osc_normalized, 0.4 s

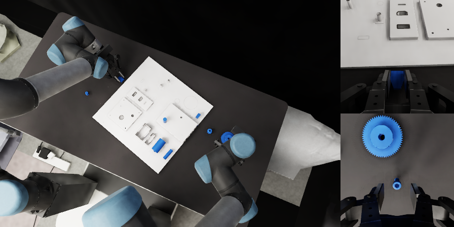R 445 -401 58, 0 -1 -100, -29 -96 1, 36. L 594 156 25, -23 -66 -71, -95 33 0, 19. Camera 269 -231 1130, 22 9 -97, 39 -92 0

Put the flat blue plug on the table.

[0.000, 0.000, 0.000, 0.000, 0.000, 0.000, 0.15, -0.003, 0.001, 0.027, 0.000, 0.000, 0.000, 0.99]
